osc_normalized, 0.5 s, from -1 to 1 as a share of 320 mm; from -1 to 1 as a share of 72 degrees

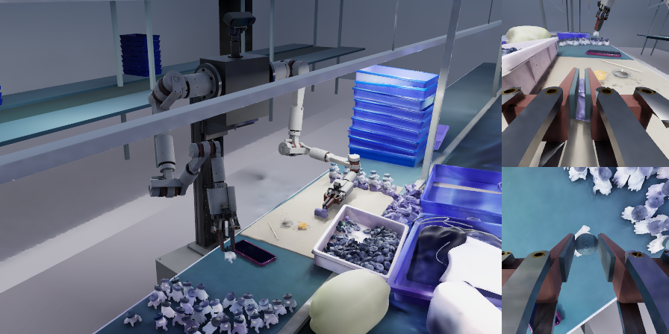R 608 -565 122, 33 -16 -93, -42 -91 1, 27. L 570 17 64, 21 -97 -14, -98 -22 2, 6. Base. Camera 1627 -1484 892, -66 67 -34, 71 71 0

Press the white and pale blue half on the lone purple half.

[0.000, 0.000, 0.000, 0.000, 0.000, 0.000, 1.00, 0.007, 0.006, -0.018, -0.002, -0.001, 0.004, 0.50, 0.000, 0.000, 0.000]
